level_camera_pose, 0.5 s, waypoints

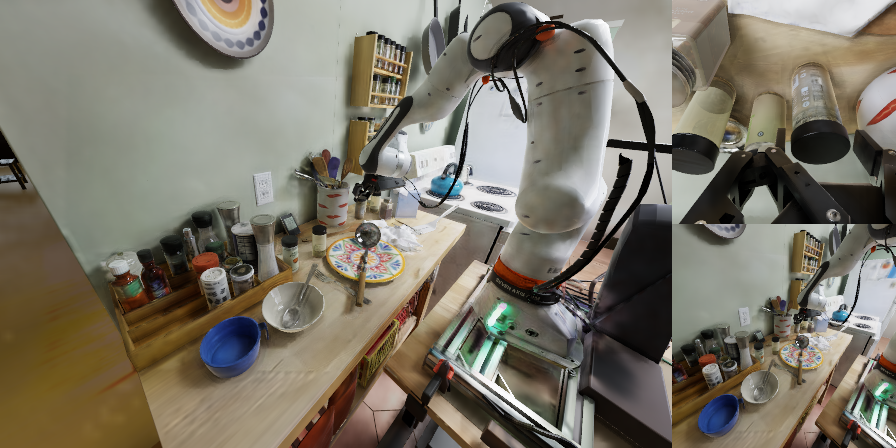R 135 356 972, -26 89 37, -82 0 -57, 64. Camera 457, 2 45 89, 100 -5 0
R534589493474589537418500443064

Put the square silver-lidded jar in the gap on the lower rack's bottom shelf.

R534589493474589537418500443009
